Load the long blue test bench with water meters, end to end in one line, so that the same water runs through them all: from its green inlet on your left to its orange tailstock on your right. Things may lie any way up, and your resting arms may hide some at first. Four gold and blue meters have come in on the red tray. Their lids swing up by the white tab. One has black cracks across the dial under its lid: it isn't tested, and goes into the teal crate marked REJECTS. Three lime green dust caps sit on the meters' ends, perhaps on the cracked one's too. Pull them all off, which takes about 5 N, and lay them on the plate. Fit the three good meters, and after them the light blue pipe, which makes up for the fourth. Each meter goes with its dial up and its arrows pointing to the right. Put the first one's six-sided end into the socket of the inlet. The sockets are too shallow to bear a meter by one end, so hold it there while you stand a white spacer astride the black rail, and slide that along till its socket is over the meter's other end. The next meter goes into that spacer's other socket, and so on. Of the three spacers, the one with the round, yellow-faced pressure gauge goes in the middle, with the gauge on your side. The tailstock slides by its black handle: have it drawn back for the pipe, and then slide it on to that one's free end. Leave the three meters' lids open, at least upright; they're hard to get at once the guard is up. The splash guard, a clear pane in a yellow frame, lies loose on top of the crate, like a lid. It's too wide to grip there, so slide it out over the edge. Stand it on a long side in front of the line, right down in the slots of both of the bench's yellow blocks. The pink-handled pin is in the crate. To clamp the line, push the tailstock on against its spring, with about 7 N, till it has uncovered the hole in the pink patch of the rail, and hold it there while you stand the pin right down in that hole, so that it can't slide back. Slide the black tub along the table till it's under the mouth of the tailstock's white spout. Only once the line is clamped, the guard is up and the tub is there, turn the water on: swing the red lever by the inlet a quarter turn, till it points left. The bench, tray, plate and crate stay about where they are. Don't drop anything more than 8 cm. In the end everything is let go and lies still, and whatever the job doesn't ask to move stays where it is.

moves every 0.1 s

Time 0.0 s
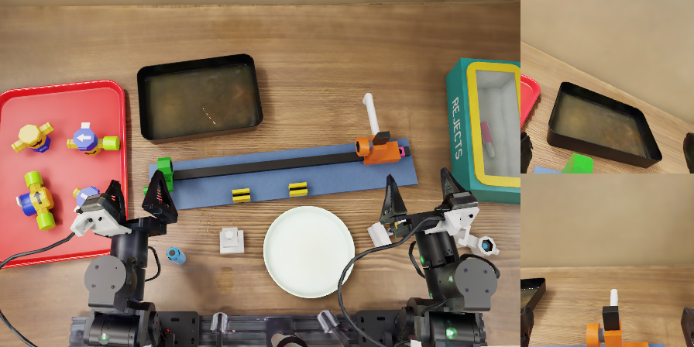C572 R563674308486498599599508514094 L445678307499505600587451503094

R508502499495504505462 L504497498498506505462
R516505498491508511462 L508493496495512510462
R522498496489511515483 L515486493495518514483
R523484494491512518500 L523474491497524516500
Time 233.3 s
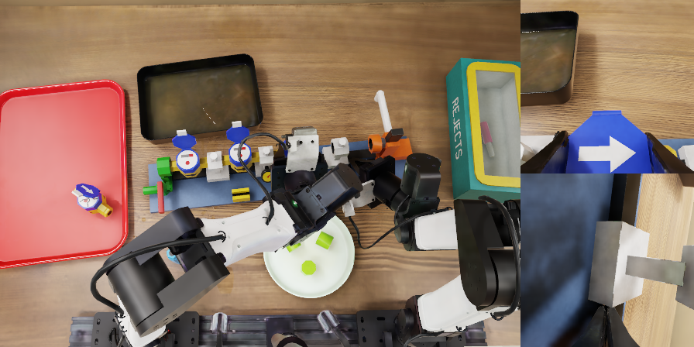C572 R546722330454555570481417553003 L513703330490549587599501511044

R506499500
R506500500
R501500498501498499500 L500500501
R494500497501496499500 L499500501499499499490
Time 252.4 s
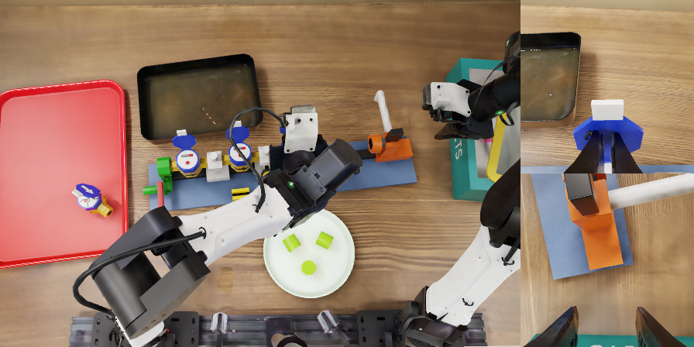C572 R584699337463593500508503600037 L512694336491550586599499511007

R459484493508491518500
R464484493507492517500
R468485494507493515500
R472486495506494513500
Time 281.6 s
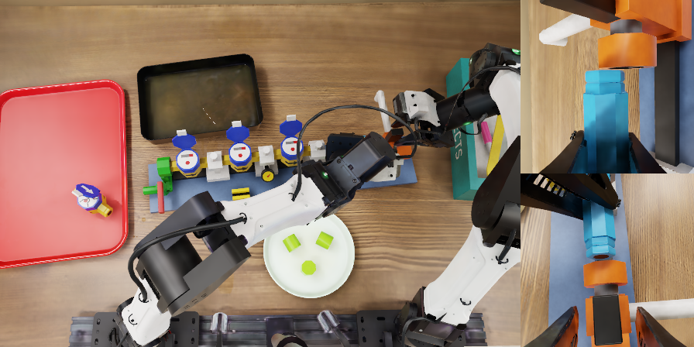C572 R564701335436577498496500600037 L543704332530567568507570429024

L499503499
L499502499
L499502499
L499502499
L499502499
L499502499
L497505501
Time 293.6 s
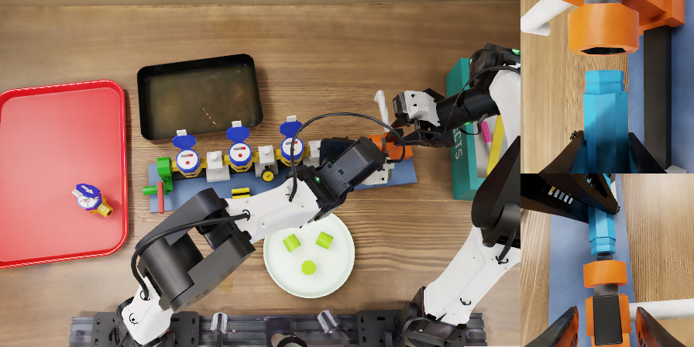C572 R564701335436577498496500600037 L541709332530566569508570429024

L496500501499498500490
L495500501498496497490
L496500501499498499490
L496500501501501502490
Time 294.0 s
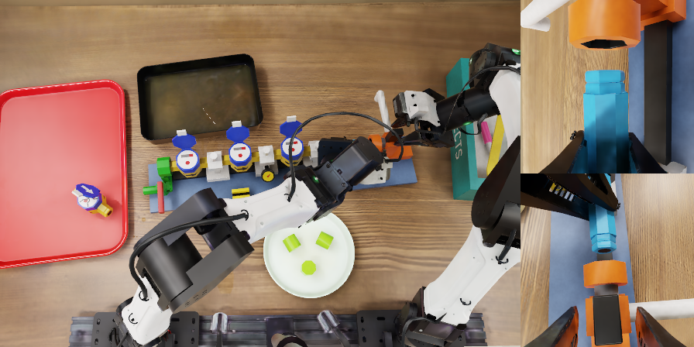C572 R564701335436577498496500600037 L540710332530566569509570429024

L499500500500500501490
L500500501499499499490
hold
hold
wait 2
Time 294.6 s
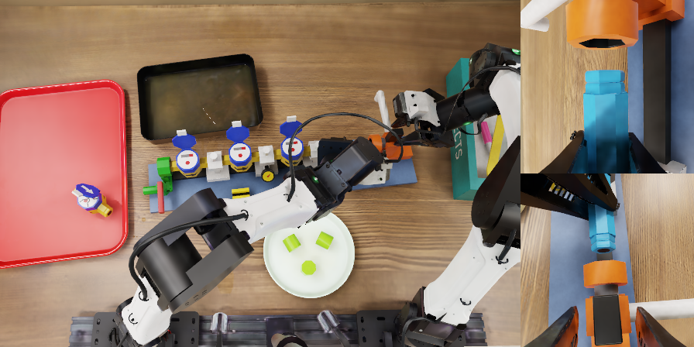C572 R564701335436577498496500600037 L540710332530566568508570429024

R500501500500499500470
R500501500500499500470
R500500501500499500488
R500500500500500499492
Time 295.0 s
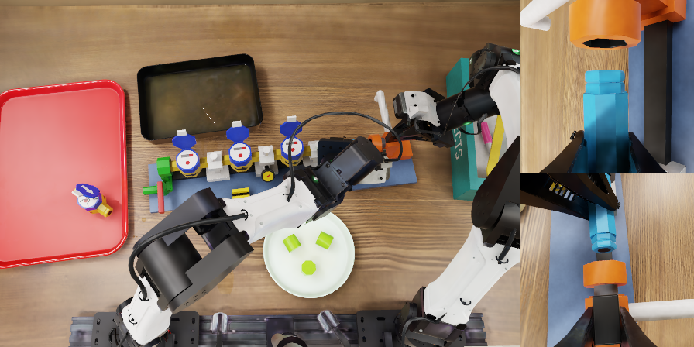C572 R564701335436577498496500600015 L540710332530567568509569428024

R500500501500500499492
R500500500500500500492
R496501500
R492501500
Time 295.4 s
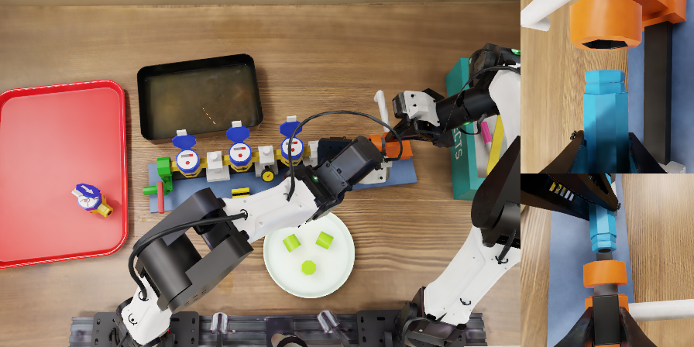C572 R563701335436577497495500600015 L540709332530567568510569428024

R493501499
R492501499
R492500498
R491500498
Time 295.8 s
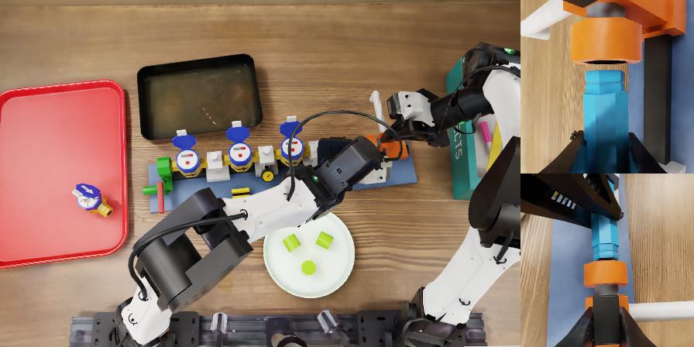C572 R561701335436577496494500600015 L540709332530567568510569428024

R491501498
R491501498
R491501499
R493501499
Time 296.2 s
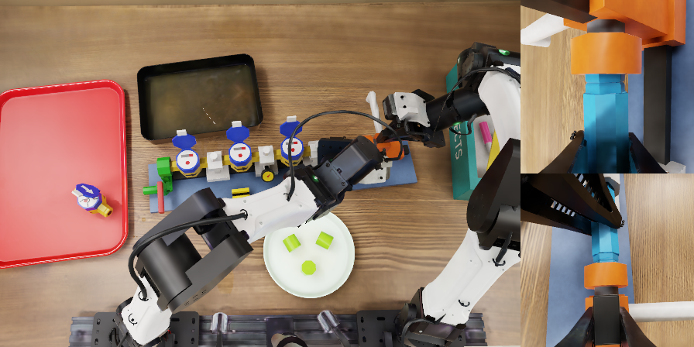C572 R559701334436577496493499600015 L540709332530567568510569428024

R494501499
R495501499 L500500501502501502490
R494501499 L500500501502503504490
R495501499 L500500500501499500490
R495501499 L500500500499496496490
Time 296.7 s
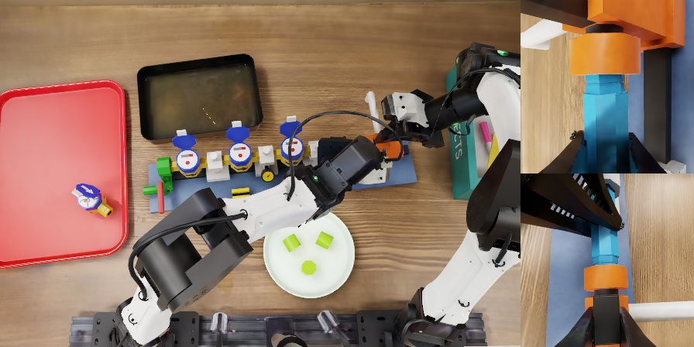C572 R558701334436577497494499600015 L540709332530567568508569428024

R496501499 L500500500500498499490
R497501499 L500500500502501502490
R498501499 L500500501501501501490
R498500499 L500500501501499500490
R498501499
R498501499
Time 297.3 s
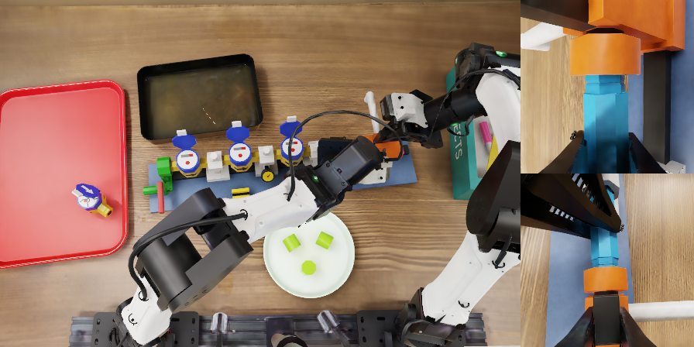C572 R558701334436577497494499600015 L540710332530567568509569428024

R498500499
R498500499
R498501499
R498501499
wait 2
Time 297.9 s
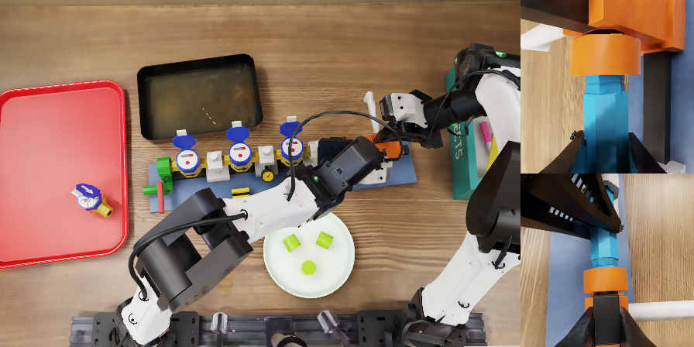C572 R558701334436577497494499600015 L540709332530567568509569428024

hold
hold
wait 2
L500500500
hold
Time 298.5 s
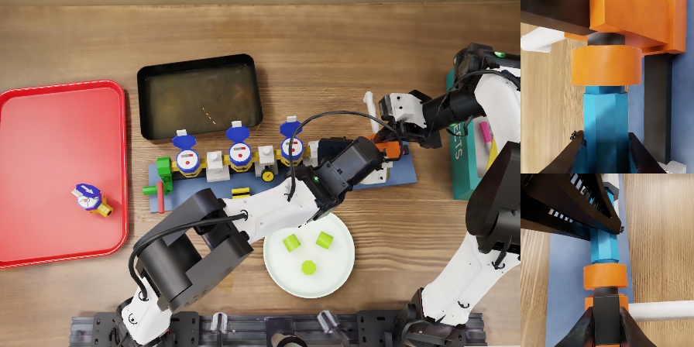C572 R557701334436577497494499600015 L540709332529567568510569428024

L500500500500500500527
L500500500500500500527
L500502498499501500516
L501503496498502501500
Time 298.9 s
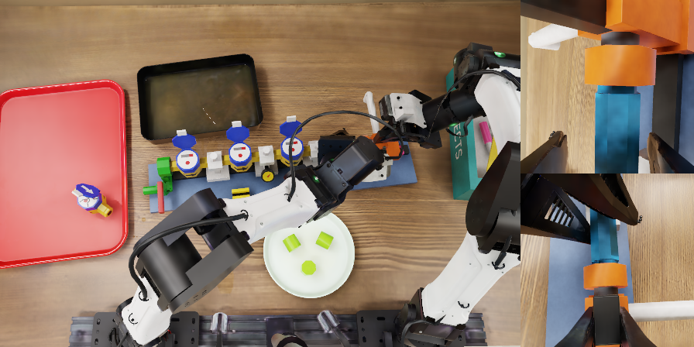C572 R557701334436577497494499600015 L540708333528565571512571430050

L502503496498503501500
L502503496498503501500
L501500492498503500500
L501496488498503500500
L499492485498503500500
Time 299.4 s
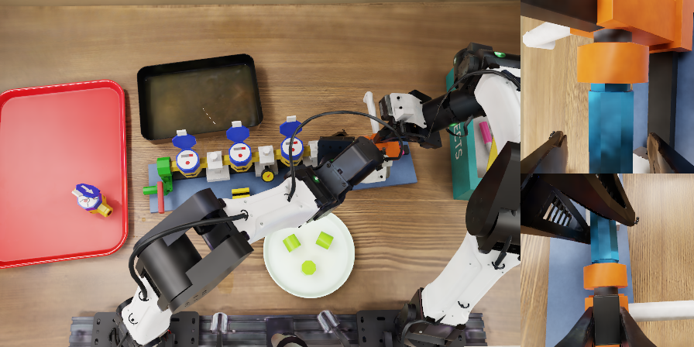C572 R557701334436577497494499600015 L539709333528566569510570429050

L498488484
L497480483
L496477481
L496468480501501498500
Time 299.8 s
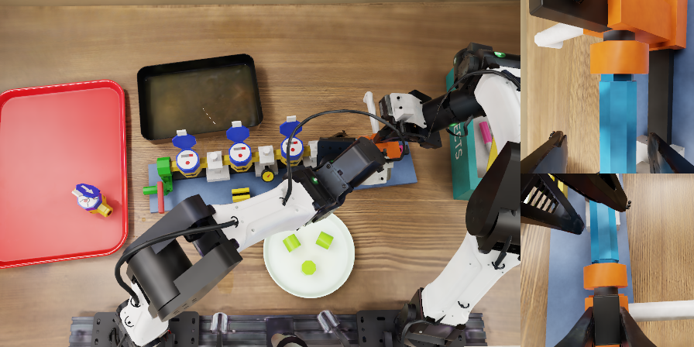C572 R557701334436577497494499600015 L539704330529567569510569429050

L497460481
L486457485501501499500
L478454492502501499500
L471455499503501498500
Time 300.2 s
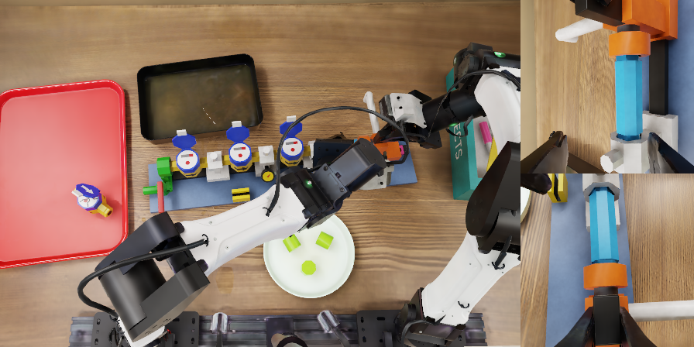C572 R557701334436577497494499600015 L534693325529567568509569428050

L464464503
L459476503
L457486500497499501500
L458489499494497500500
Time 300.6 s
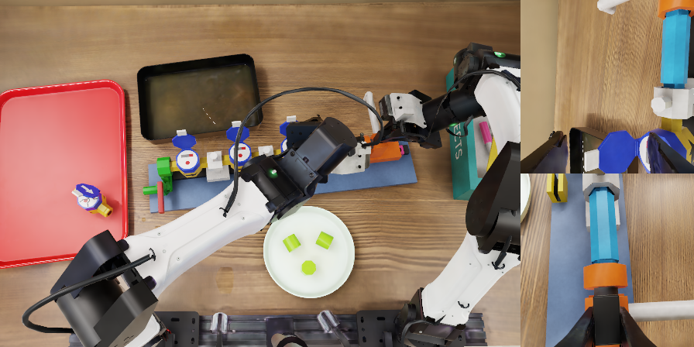C572 R557701334436577497494499600015 L522683329527566570513569429050

L461489500494496498500
L464480504494491493500
L467470507493487489500
L467470509491483487484
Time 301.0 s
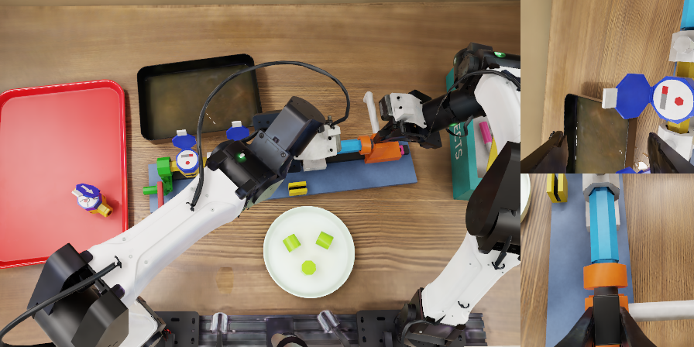C572 R557701334436577497494499600015 L508679331519573566522562425046

L468468511492481485484
L466480510490481486493
L466491509488480487500
L467493509489480487500
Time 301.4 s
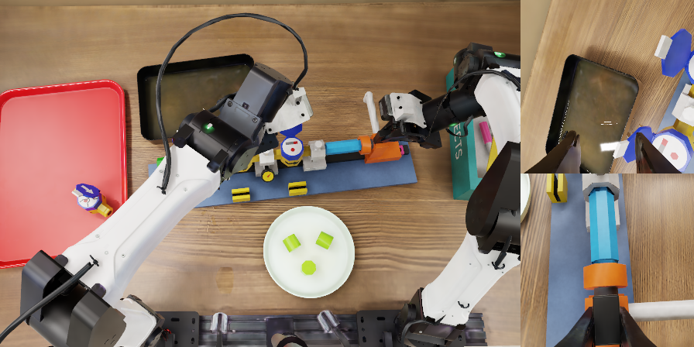C572 R557701334436577497495499600015 L494674335512579560545550426034

L468494509490480487500
L468496510489480487500
L468498510489480487500
L469500510490480486500
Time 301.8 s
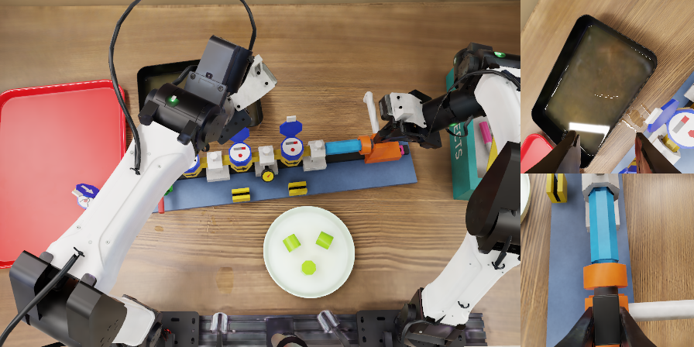C572 R557701334436577497495499600015 L481673339506584553566536435034

L470500509490480486500
L470502509490480486500
L471503511491480486500
L471505510491480486500
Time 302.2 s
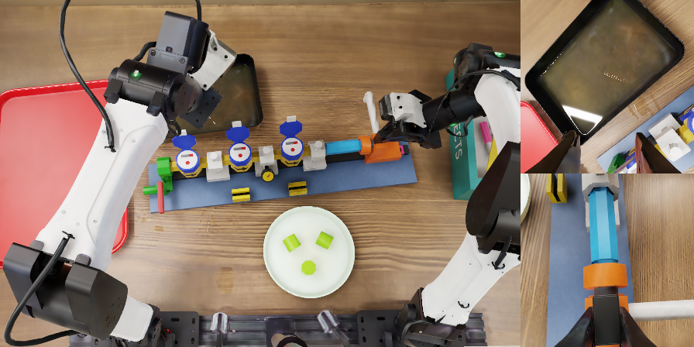C572 R557701334436577497495499600015 L468673343505589546584522450034

L471506510491480486500
L472507510492480486500
L473508511492480486500
L473510510492480485500
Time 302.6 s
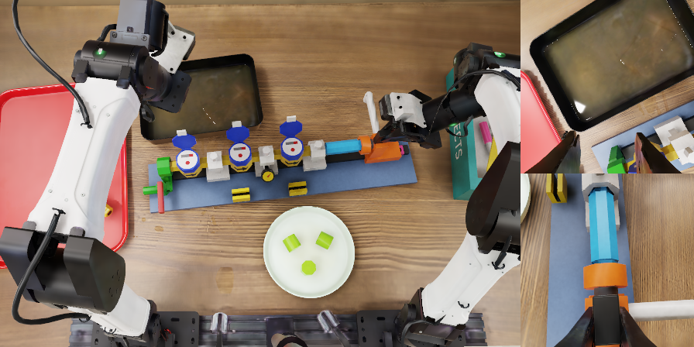C572 R557701334436577497495499600015 L456675347505592539595507470034

L474511511493479485500
L475513511493479485500
L476514511493479485500
L477517510493479485500
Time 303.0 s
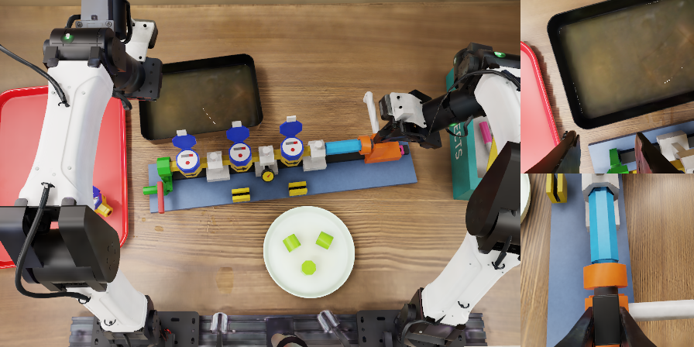C572 R557701334436577497495499600015 L445680351508594534600494493034

L478518510493479485500
L481525509494485488500
L482531509495490491500
L484533508496495493500
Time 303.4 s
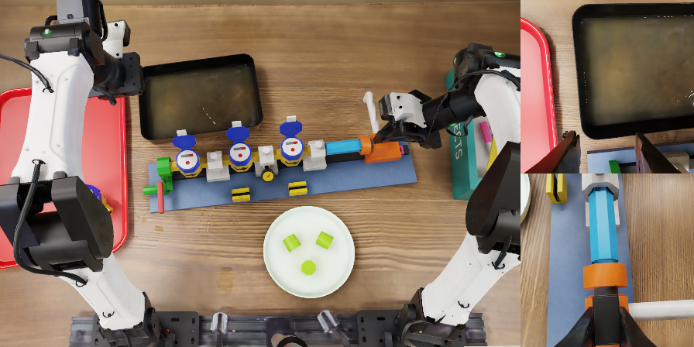C572 R557701334436577497495499600015 L437687355512594531598484511034

L488532504496497495500
L492531501497499496500
L495530499497500496500
L496529497496501497500
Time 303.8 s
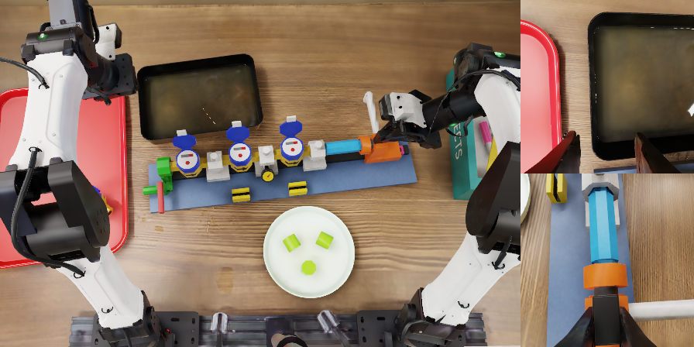C572 R557701334436577497495499600015 L433692358512594532597482514034

L497527496496501497500
L498524495496502497500
L499522495496502497500
L499521495497502498500
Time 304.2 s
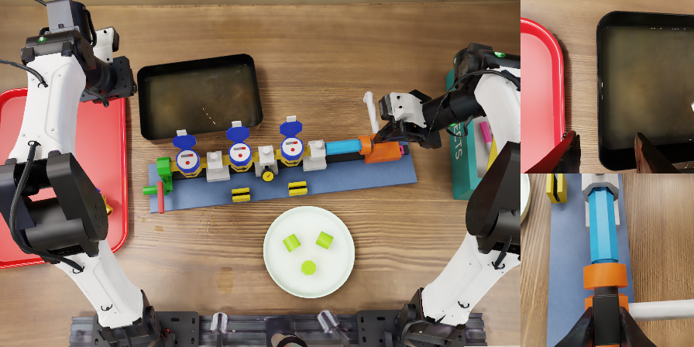C572 R557701334436577497495499600015 L431697358513594531597481516034

L500521495497502498500
L500521494496502498500
L500520494496502498500
L501518494496502498500
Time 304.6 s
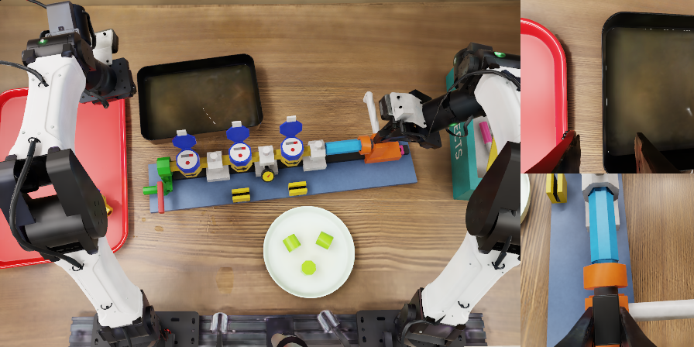C572 R557701334436577497495499600015 L430699359513594531597481516034

L502515493497502498500
L503514493497502498500
L503513493497502498500
L503512493497502498500
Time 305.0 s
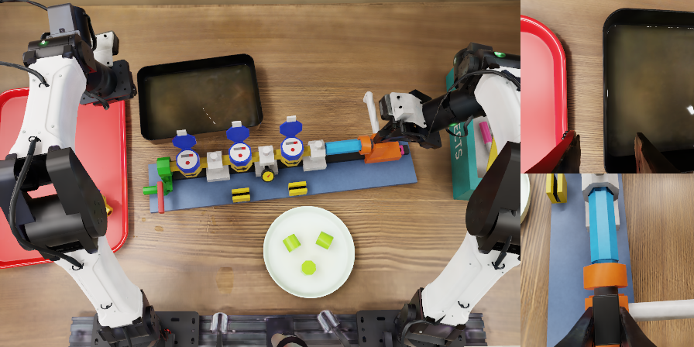C572 R557701334436577497495499600015 L430701359513594530597481516034

L503510494498502498500
L502507496
L501504498
hold
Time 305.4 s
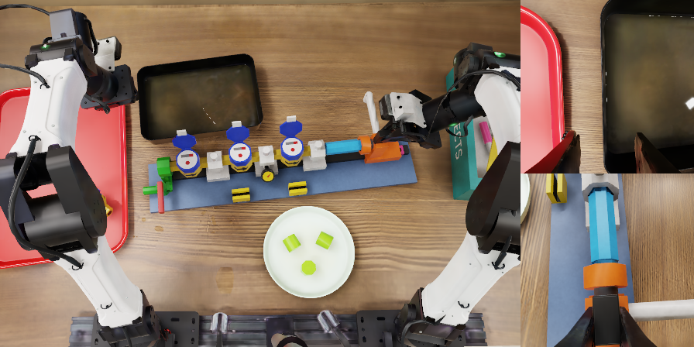C572 R557701334436577497495499600015 L430703357515595529597480515034

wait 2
R502500501
R504501502500501500490
R504501503
R504501502
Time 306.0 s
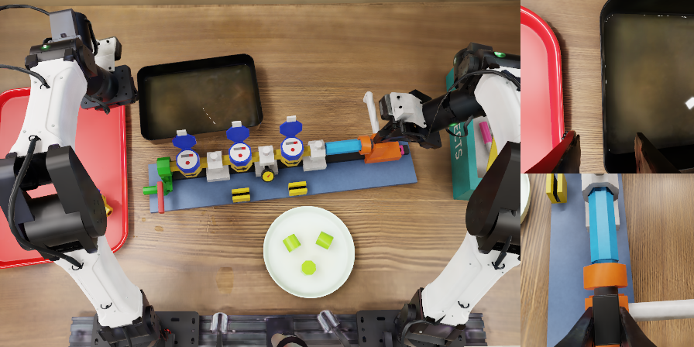C572 R557701334436577497495499600015 L430703357515594529597480515034

R503501501500501500524
R503500501500501500524
R504500502502498499516
R505499504506494499500
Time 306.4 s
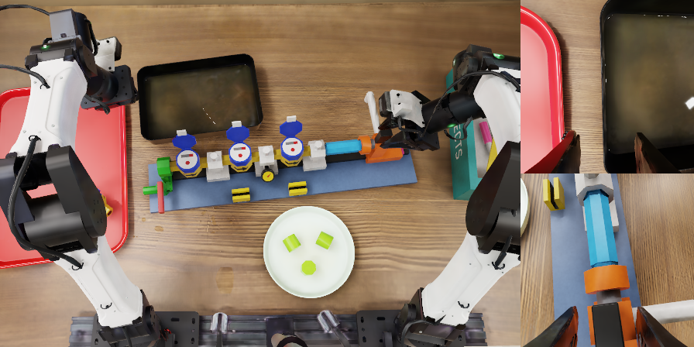C572 R557701334436576497503506600037 L430703357515594529597480515034

R505499504507493499500
R504499504507492499500
R504489504510493498500 L507513504500501500500
R504479504513494497500 L513526507499503500500
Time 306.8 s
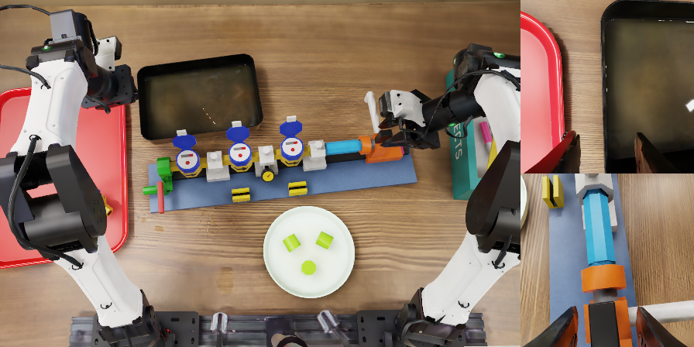C572 R557701334436576498500503600037 L430705359515594530597480514034

R503480502511495497500 L513524503498503500500
R503471503513496496500 L512525501497501500500
R503465503515497496500 L510522505
R503470503513497496500 L507522507
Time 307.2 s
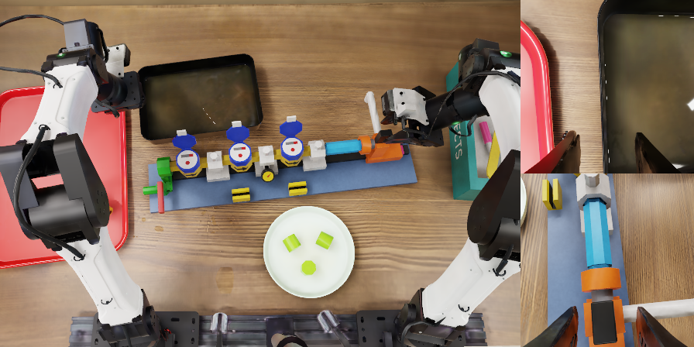C572 R557696335437577503499496600037 L431713360516594529597480513034

R503477502511497497500 L505524504498499502500
R510480497506505499507 L502522504
R516477493503513501507 L500519504499499500500
R522473488502519503500 L500512502
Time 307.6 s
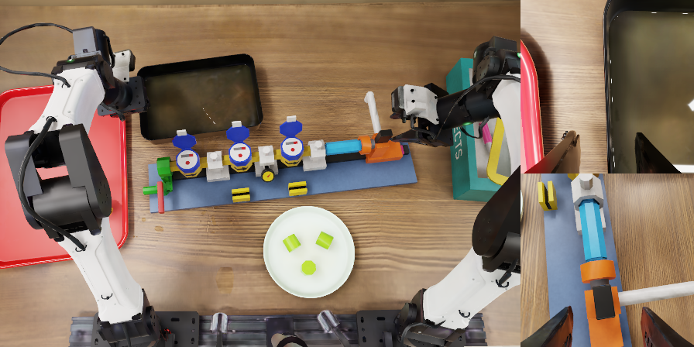C572 R561691334438577510507493599043 L432721362516595528597480514034

R521473486500522506500 L502506500
R519475485498523508500 L503501501
R518477485497523509500 L503499501
R518478486497522509500 L502499501
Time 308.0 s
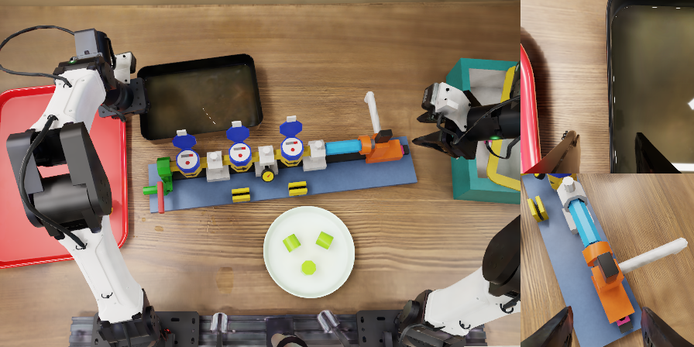C572 R570685330437574524533498594043 L432722362516595528597480514034

R518479486498522509500
R517480484497521511500
R516481482496521512500
R517482483496521513500
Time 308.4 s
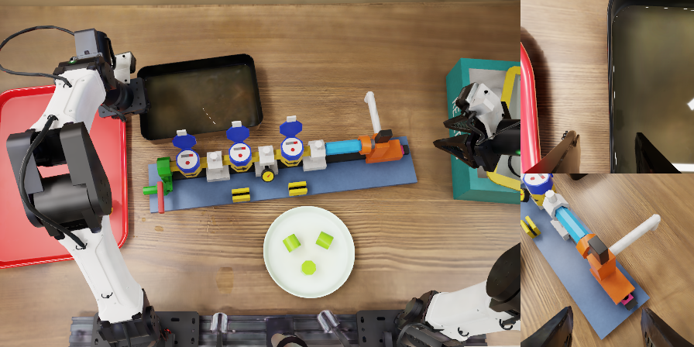C572 R578680326438569537556506583043 L432722362516595528597479515034

R517483484496520513500
R519484486497520513500
R520485487498520513500
R521490488497519514500
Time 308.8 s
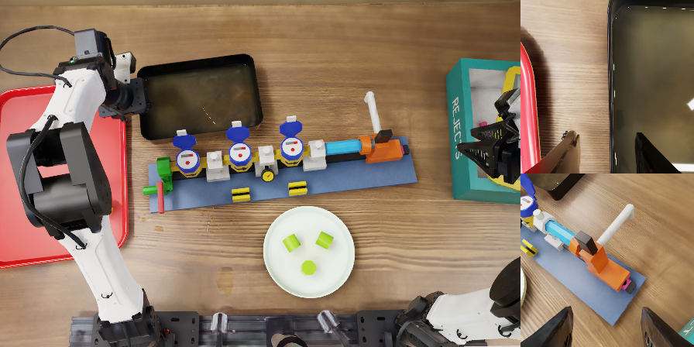C572 R587677323439564547571517569043 L432722362516595528597479515034

R522495489496519516500
R523496490496518516500
R524497491496519517500
R528494495499518516500
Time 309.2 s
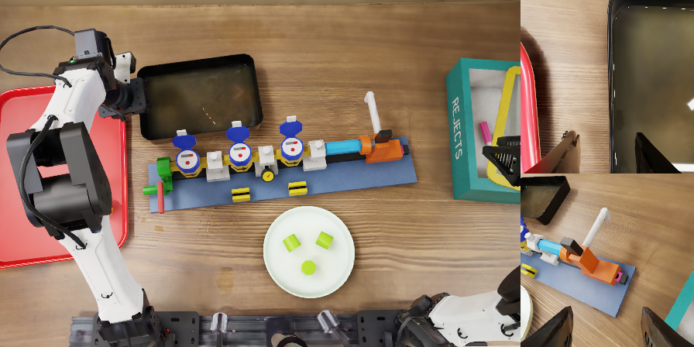C572 R598676319442556559581533548043 L432722362516595528597479515034

R532489499501518514500
R522490501502512509500
R523492502503511509500
R528495502503513509500
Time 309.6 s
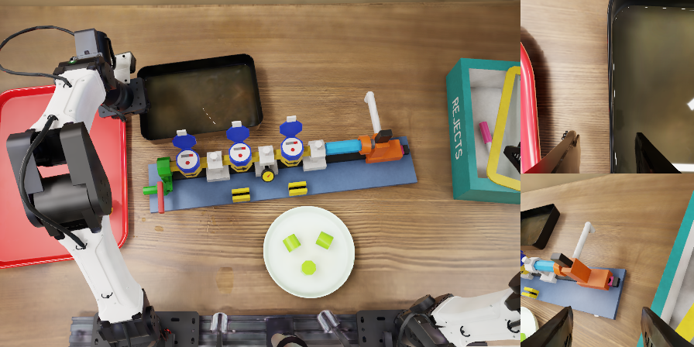C572 R607675318446550568583544533043 L432722362516595528597479515034

R535500500503516513500
R536502500502516515500
R535503500502516516500
R535504502502516516500
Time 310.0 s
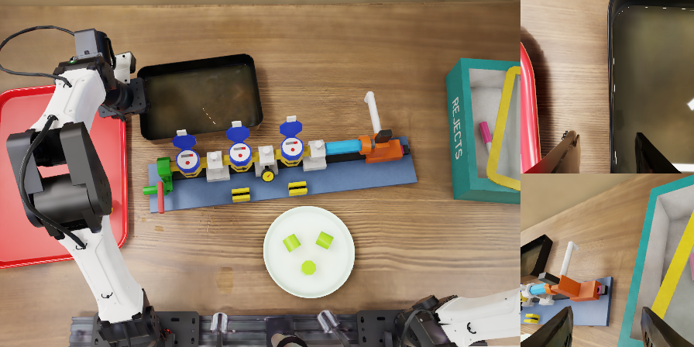C572 R619679317452542577580558517043 L432722362516595528597479515034

R534505502502515517500
R533507502502515519500
R529515502501514521500
R524521500500513523500
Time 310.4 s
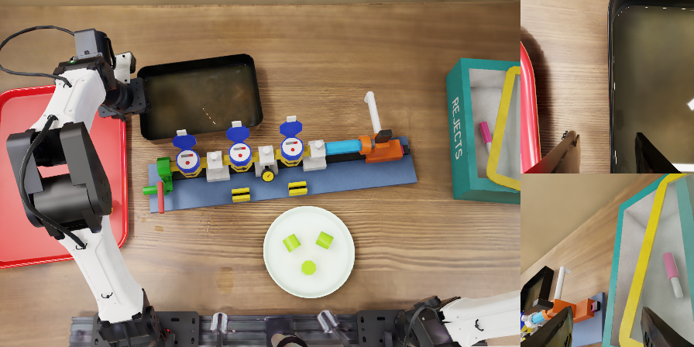C572 R630685317459534584569573504043 L432722362516595528597479515034

R523523501500513524500
R525524503501514525500
R524524504501514527500
R521525504501514530500
